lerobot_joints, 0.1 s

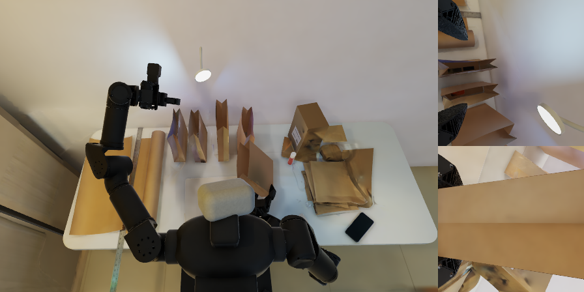R joints 13 -34 42 -114 -9 24 -63, 385 -232 97, 91 -33 -25, -14 -82 56, 69. L joints -103 36 -57 -54 129 85 61, 642 248 522, 59 -11 -80, -18 -98 0, 92. Camera -146 -1 1434, 51 1 -86, -2 -100 -3
{"right_j1.pos": 12.8, "right_j2.pos": -33.8, "right_j3.pos": 42.4, "right_j4.pos": -113.6, "right_j5.pos": -9.3, "right_j6.pos": 24.4, "right_j7.pos": -62.8, "right_grip.pos": 75, "left_j1.pos": -103.0, "left_j2.pos": 35.6, "left_j3.pos": -57.3, "left_j4.pos": -53.6, "left_j5.pos": 129.1, "left_j6.pos": 84.6, "left_j7.pos": 60.5, "left_grip.pos": 100}

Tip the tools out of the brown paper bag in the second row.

{"right_j1.pos": 16.4, "right_j2.pos": -27.6, "right_j3.pos": 35.3, "right_j4.pos": -113.4, "right_j5.pos": -15.7, "right_j6.pos": 14.1, "right_j7.pos": -62.1, "right_grip.pos": 30, "left_j1.pos": -103.0, "left_j2.pos": 35.6, "left_j3.pos": -57.3, "left_j4.pos": -53.6, "left_j5.pos": 129.1, "left_j6.pos": 84.6, "left_j7.pos": 60.5, "left_grip.pos": 100}
